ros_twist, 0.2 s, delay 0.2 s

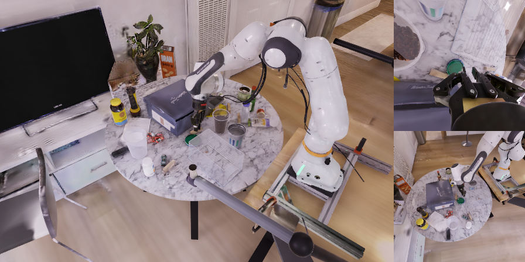R 540 132 121, -14 31 -94, -19 92 33, 26. Camera -80 898 1074, 45 -55 -70, -78 -63 0

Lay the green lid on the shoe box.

twist: {linear: {x: 0.048, y: 0.035, z: -0.027}, angular: {x: -0.32, y: -0.02, z: -0.63}}
gripper: {position: 0.026}
